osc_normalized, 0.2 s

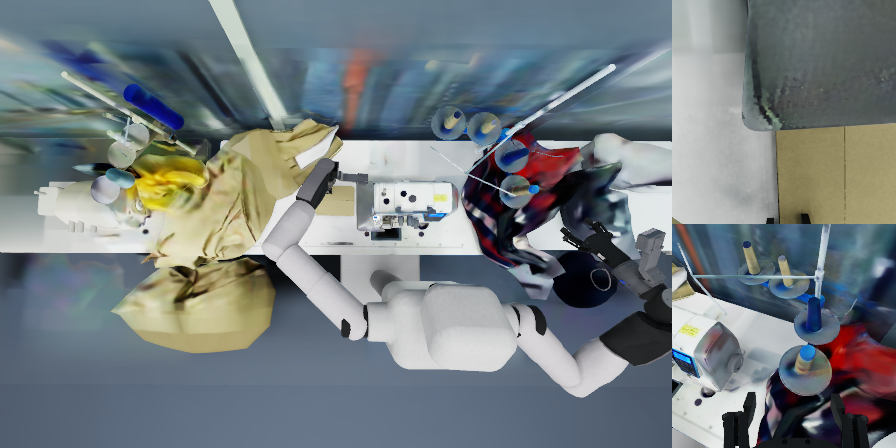R 257 -432 440, 75 32 -58, 37 -93 -3, 70. L 459 299 34, 0 0 -100, -100 4 0, 26. Camera 201 272 1265, 8 0 -100, 0 -100 0

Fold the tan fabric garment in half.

[0.000, 0.000, 0.000, 0.000, 0.000, 0.000, -1.00, -0.016, 0.009, 0.141, 0.000, 0.000, 0.000, -0.08]
